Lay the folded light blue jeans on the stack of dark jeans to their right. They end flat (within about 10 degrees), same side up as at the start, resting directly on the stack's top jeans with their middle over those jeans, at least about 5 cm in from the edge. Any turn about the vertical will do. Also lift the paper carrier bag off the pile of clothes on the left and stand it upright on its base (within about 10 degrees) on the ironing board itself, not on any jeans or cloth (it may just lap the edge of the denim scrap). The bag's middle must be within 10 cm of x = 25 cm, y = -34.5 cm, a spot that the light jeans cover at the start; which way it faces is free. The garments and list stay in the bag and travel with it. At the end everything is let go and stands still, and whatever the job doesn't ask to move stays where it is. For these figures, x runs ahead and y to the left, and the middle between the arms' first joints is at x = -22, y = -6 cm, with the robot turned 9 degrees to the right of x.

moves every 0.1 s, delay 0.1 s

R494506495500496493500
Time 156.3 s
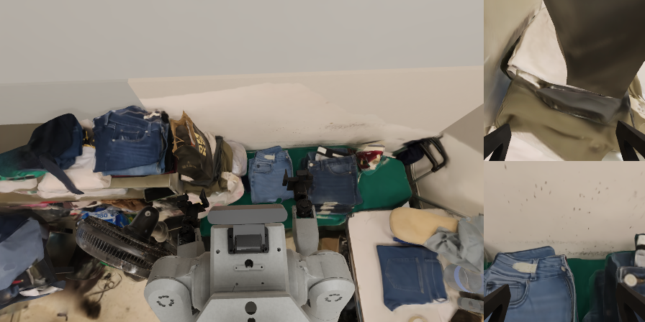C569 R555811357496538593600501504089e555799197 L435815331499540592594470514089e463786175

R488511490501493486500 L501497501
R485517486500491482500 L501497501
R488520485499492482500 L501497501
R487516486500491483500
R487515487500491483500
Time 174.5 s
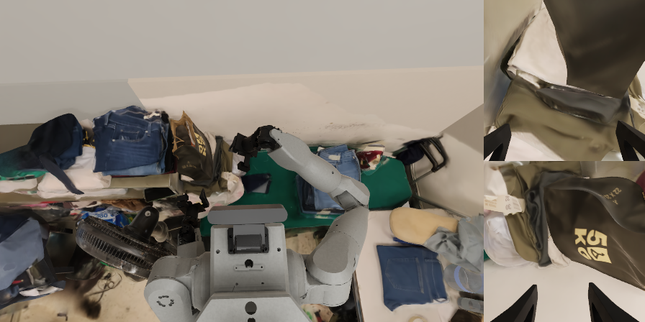C569 R482760360444582507419443513042e597769314 L435815331499540592594470514089e463786175

R350458578503463441500e317284638
R362460575504466443500e324295624
R375463572505469445500e333307610
R388464568506473448500e344319596
R401466563507476452500e356332582
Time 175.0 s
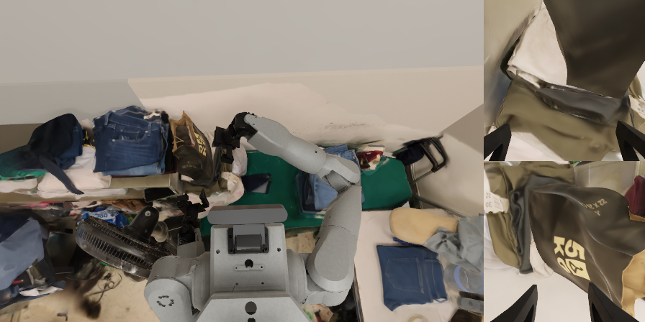C569 R465757364452588497412452502042e584754331 L435815331499540592594470514089e463786175

R414467557508479456500e370346568
R427468551509483460500e385361555
R440470545509486465500e400377544
R452472540509489470500e416394533
R462475533508491475500e431412524
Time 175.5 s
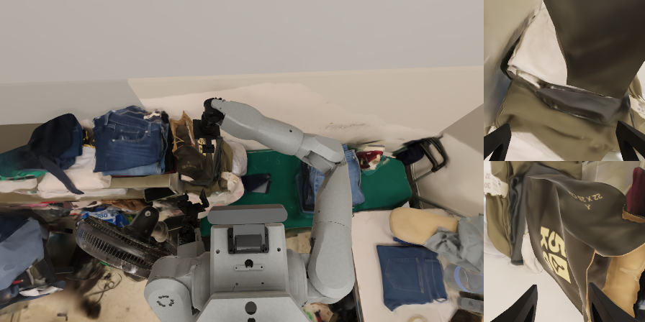C569 R449754372474596494404473488042e563731344 L435815331499540592594470514089e463786175

R472478527507494481500e446431516
R480482519505496487500e461450510
R488487511503497492500e476469505
R494493504501499498500
R499502497
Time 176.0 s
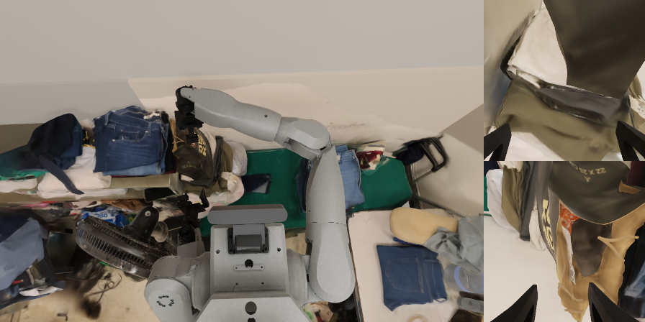C569 R441747379490600500402490481042e549713349 L435815331499540592594470514089e463786175

R503507499
R503506499
R501505499
R500504498
R500502499
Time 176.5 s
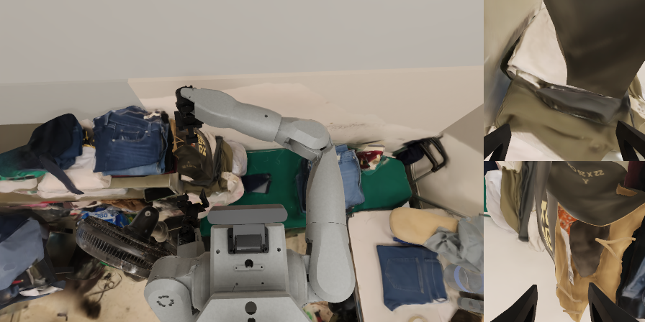C569 R441748379490600499402490481042e549714349 L435815331499540592594470514089e463786175

hold
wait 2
R500513497500500499500
R501526495501501498500
R502534496e505496500
R500533496e506491501
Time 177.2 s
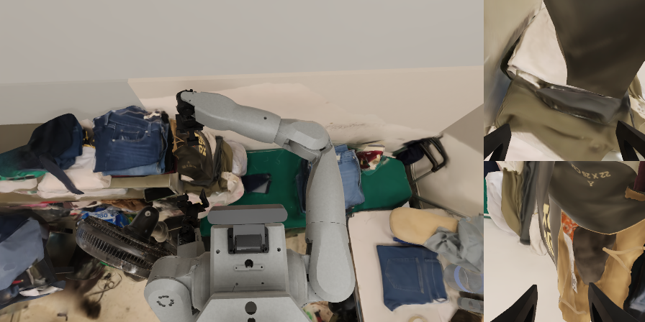C569 R441758377492600498402492481042e549715349 L435815331499540592594470514089e463786175

R503523502
R500515504
R500523503e501502500
R500530501e500506499
R502518501500501499460
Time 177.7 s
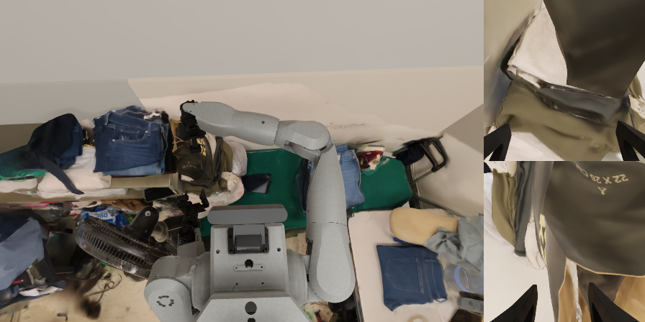C569 R442770376492600499402492481042e550715349 L435815331499540592594470514089e463786175

R500503502500501500460
R499496503501501501472
R500496503501501500492
R500496503
R500496503
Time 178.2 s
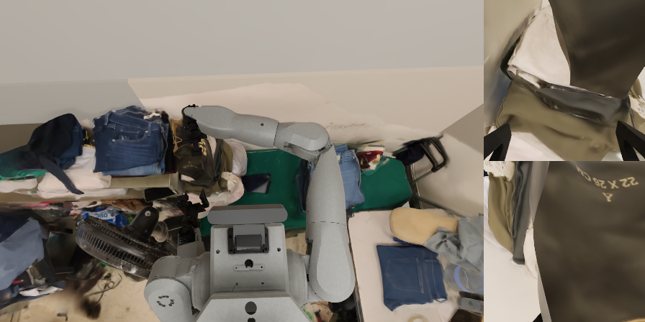C569 R441774376492600498402492482002e551717349 L435815331499540592594470514089e463786175

R501497503
R502490503
R503483502
R505476502
R505471502
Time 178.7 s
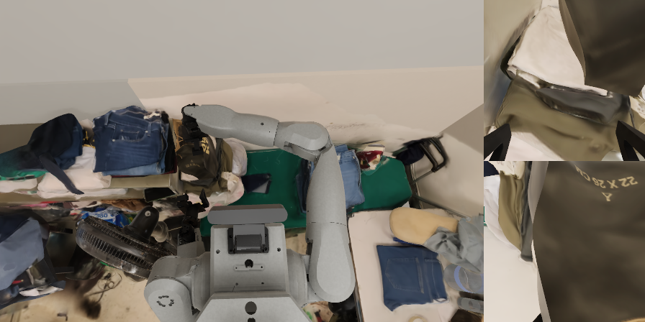C569 R444772377496600499402496482002e551716349 L435815331499540592594470514089e463786175

R507469500
R510469500e515474501
R506479500e510479501
R501487501
R496494500
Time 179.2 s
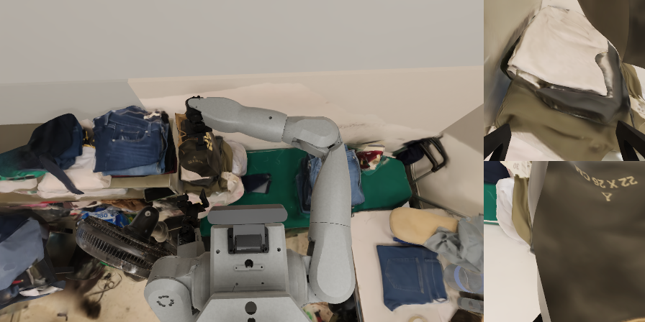C569 R449762377495600498402495483002e556708349 L435815331499540592594470514089e463786175

R496496500
R496496500
R496496500
R497497501
R498497501
R498497501
R499498500
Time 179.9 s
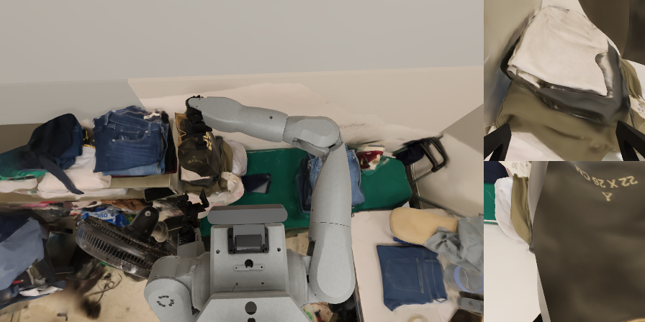C569 R448761377494600498402493483002e557708349 L435815331499540592594470514089e463786175

hold
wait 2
R523501497
R546501494
R563502493
R569504497
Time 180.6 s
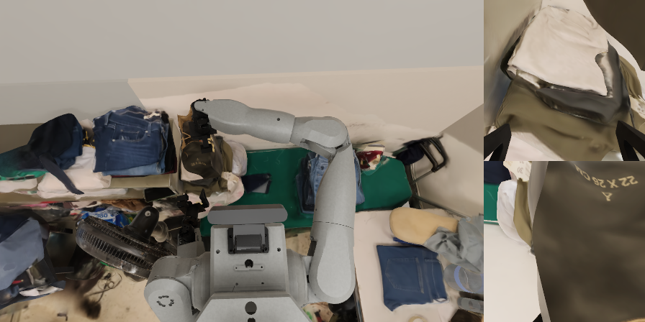C569 R456761374492600499402491480002e565708348 L435815331499540592594470514089e463786175

R567505497
R565505493500499499498
R563506490
R563506490
R564506491
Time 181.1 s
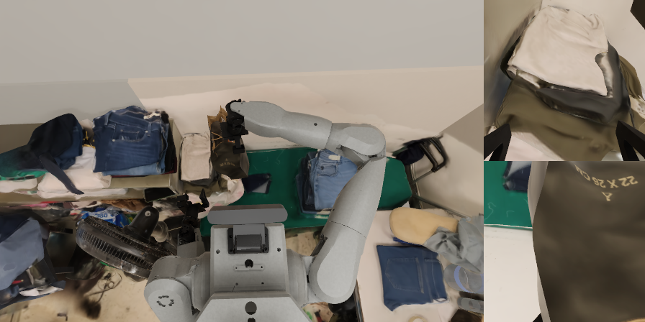C569 R486761373493600500402493481002e593708341 L435815331499540592594470514089e463786175

R565507492
R564513493
R560519493
R555529493
R551536494
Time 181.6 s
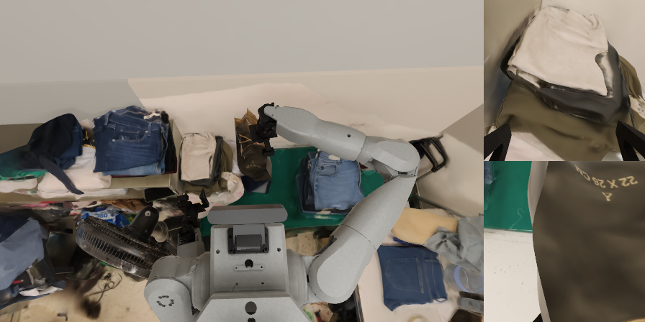C569 R517766372493600501402493481002e618711326 L435815331499540592594470514089e463786175

R547542495e529528469
R544546495e525531469
R541550494497500500498
R539552492496500500498
R532550494497500500498
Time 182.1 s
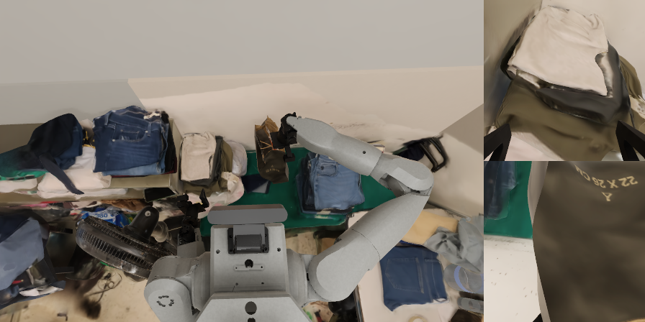C569 R535784372493600501402494480002e629721314 L435815331499540592594470514089e463786175

R526549496
R519551496
R511553493497500500498
R505550492497500500498e496526494
R501546491497499500498e495524496
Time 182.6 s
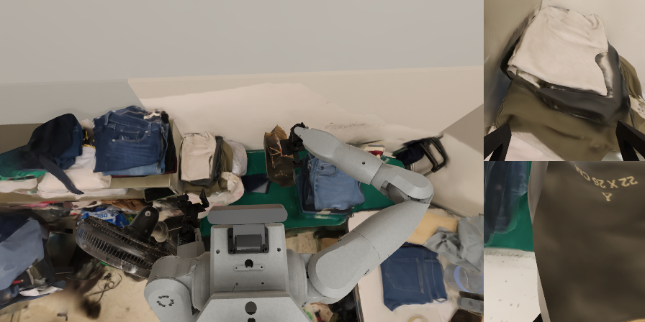C569 R547806374494600501402494482002e633730307 L435815331499540592594470514089e463786175

R499542492497499501498
R499538492
R500530494
R500524493
R498518493
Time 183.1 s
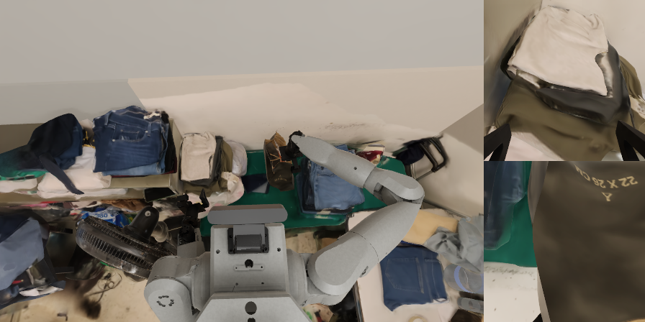C569 R548823373494600500402494481002e631738306 L435815331499540592594470514089e463786175

R498515494
R498511494
R499507494
R499505494
R499505494
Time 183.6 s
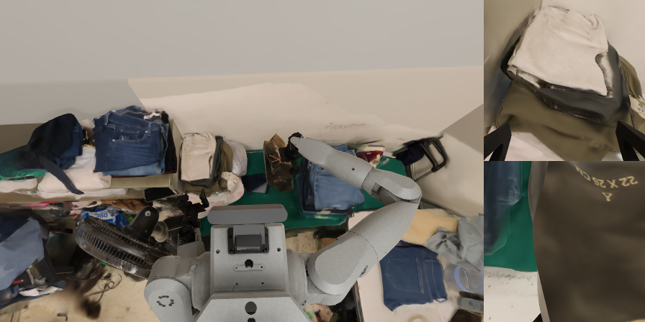C569 R547825373493600500402493481002e630739306 L435815331499540592594470514089e463786175

R499506494
R500505495
R500505495
R500503496
R500502498
R500502498
R500502498
R500501498
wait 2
R499501498
hold
R500501499499500500532
R500501499499500500532
R500501500500500500524
R502500501500500499505
R502499501
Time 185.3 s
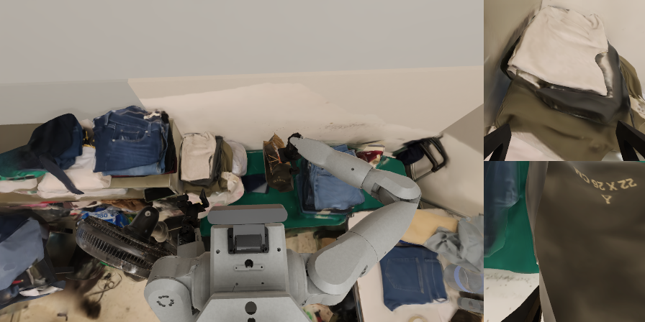C569 R546825372493600499402493481033e630739306 L435815331499540592594470514089e463786175

R501499501
hold
R501490501
R501481500
R501469500501500500507
R502463501502500500507
R507457502
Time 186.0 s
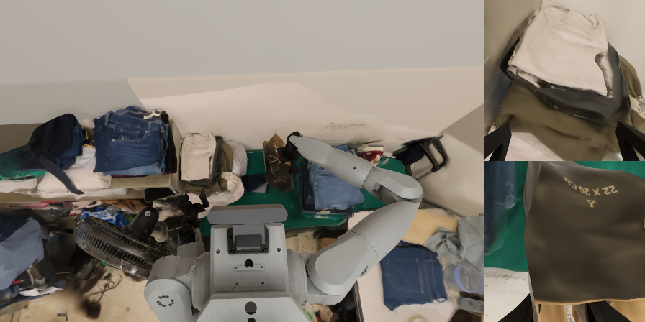C569 R545819371493600497402492480037e631736306 L435815331499540592594470514089e463786175

R507453502
R507449502
R508447501
R506466502
R503485504
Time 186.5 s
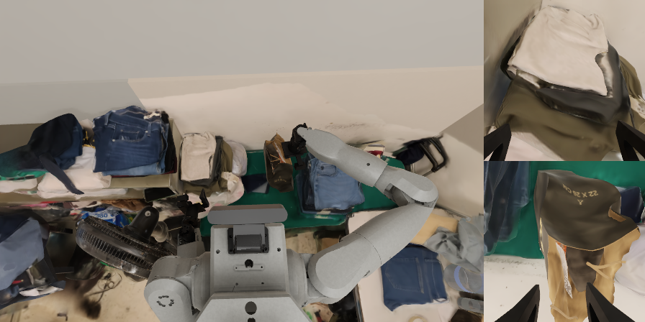C569 R547798369492600498402492480039e635727304 L435815331499540592594470514089e463786175

R502498502
R502502500
hold
hold
hold
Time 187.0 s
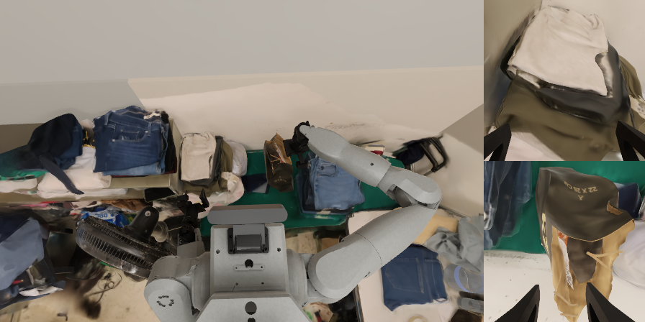C569 R548795370492600499402492481039e637726303 L435815331499540592594470514089e463786175

hold
hold
hold
hold
hold
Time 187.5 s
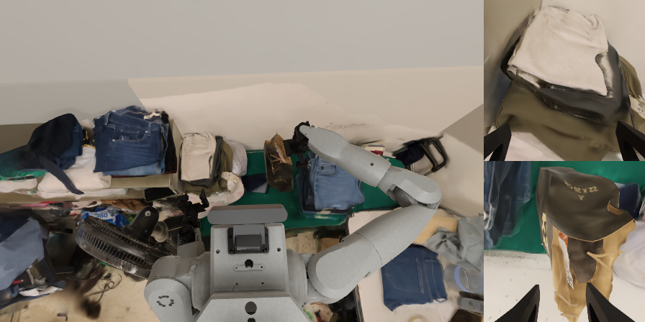C569 R548796370492600499402492481039e637726303 L435815331499540592594470514089e463786175

hold
hold
hold
hold
hold
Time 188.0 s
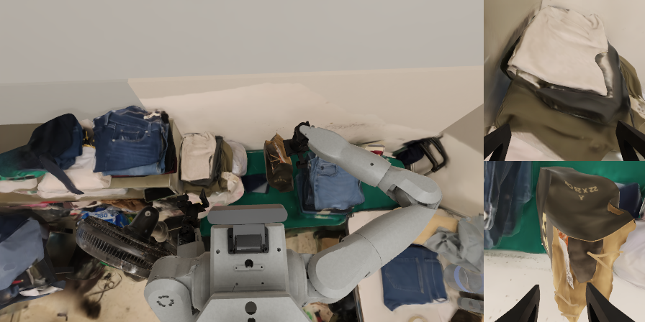C569 R548796370492600499402492481039e637726303 L435815331499540592594470514089e463786175

done
